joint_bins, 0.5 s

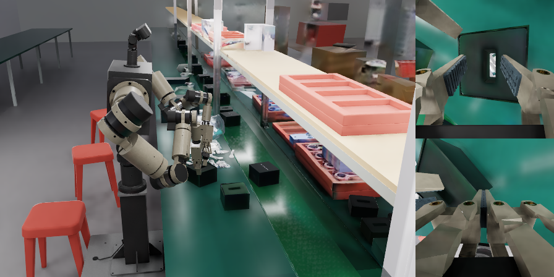R joints 137 -103 34 103 36 -112 -87, 286 -108 86, 9 33 -94, -24 -91 -34, 0. L joints -131 -116 156 -77 -39 91 74, 308 -31 95, -16 -39 -91, -48 83 -28, 47. Camera 93 -1769 858, 13 93 -34, 99 -14 0

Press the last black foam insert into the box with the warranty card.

129 128 129 129 129 126 128 1 127 127 126 127 128 131 127 155
